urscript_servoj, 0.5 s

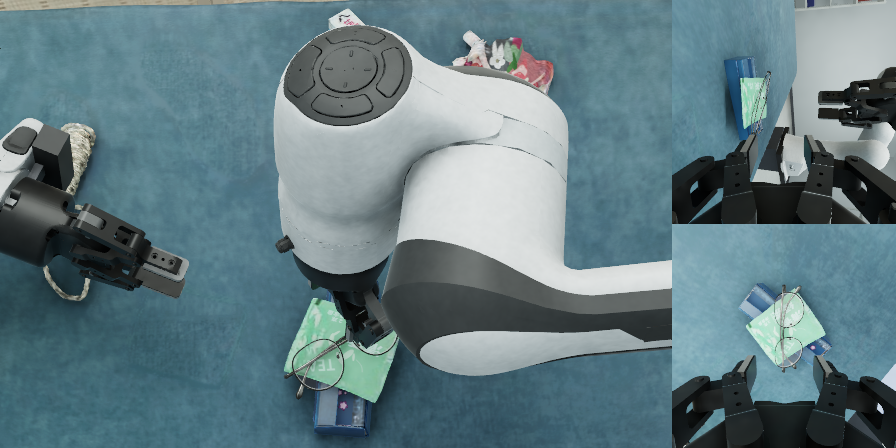R joints 122 -65 -83 -137 -68 104 92, 391 -2 175, 0 1 -100, -86 -51 0, 51. L joints 31 35 -16 -117 -46 91 17, 443 158 134, -34 -91 -24, -9 -22 97, 43. Camera 105 15 885, 45 -2 -89, -5 -100 0
servoj([2.1286, -1.1432, -1.4561, -2.3945, -1.1846, 1.8173, 1.6110]) # right
rq_move(102) # right
servoj([0.5399, 0.6110, -0.2870, -2.0433, -0.8012, 1.5945, 0.2948]) # left
rq_move(127) # left

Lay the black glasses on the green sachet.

servoj([2.1085, -1.1228, -1.4527, -2.4061, -1.1823, 1.8201, 1.6056]) # right
rq_move(128) # left
